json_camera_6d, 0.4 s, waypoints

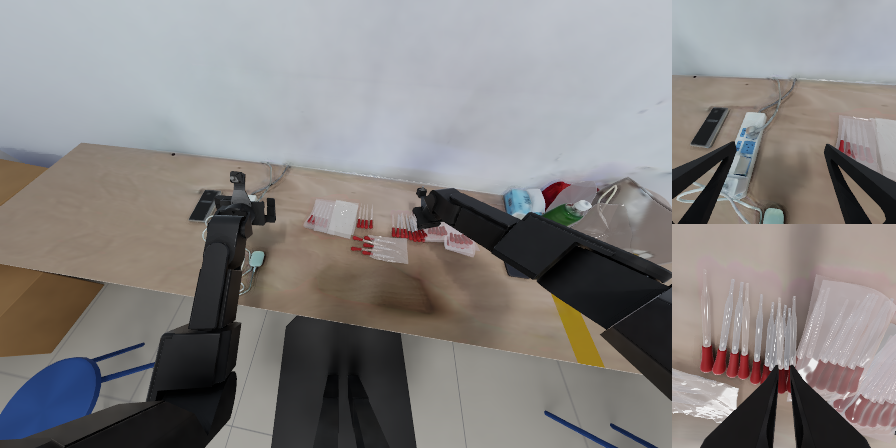R 314 10 694, 2 49 87, 99 -13 5, 13. L -243 -67 555, -8 -46 88, 99 4 12, 99. Base. Camera 643, -1 -50 -87
{"right": {"position": [0.314, 0.010, 0.694], "rotation": [-0.133, -0.864, 0.485, 0.991, -0.126, 0.048], "gripper": 0.013}, "left": {"position": [-0.243, -0.067, 0.555], "rotation": [0.089, -0.887, -0.452, 0.993, 0.041, 0.115], "gripper": 0.099}, "base": [0.000, 0.000, 0.000]}

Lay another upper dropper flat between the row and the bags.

{"right": {"position": [0.313, 0.019, 0.695], "rotation": [-0.135, -0.859, 0.494, 0.991, -0.127, 0.051], "gripper": 0.012}, "left": {"position": [-0.243, -0.068, 0.556], "rotation": [0.087, -0.886, -0.455, 0.993, 0.039, 0.114], "gripper": 0.099}, "base": [0.000, 0.000, 0.001]}
